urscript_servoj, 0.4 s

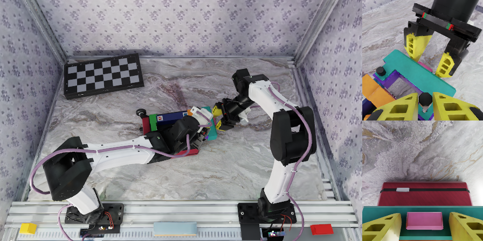R joints 11 108 81 -62 -35 92, 325 -141 99, -9 56 -83, -99 -16 0, 45. L joints -62 93 58 2 -17 -10, 268 -81 166, 65 -57 -51, -66 -75 0, 11. Camera -170 -2 953, 50 0 -86, 0 -100 0
servoj([0.2003, 1.8819, 1.4151, -1.0798, -0.6040, 1.6123]) # right
rq_move(132) # right
servoj([-1.0902, 1.6186, 1.0206, 0.0413, -0.2924, -0.1830]) # left
rq_move(225) # left

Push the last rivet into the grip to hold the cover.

servoj([0.2006, 1.8759, 1.4052, -1.0778, -0.6065, 1.6122]) # right
servoj([-1.0932, 1.6352, 0.9988, 0.0704, -0.3005, -0.1856]) # left
rq_move(255) # left
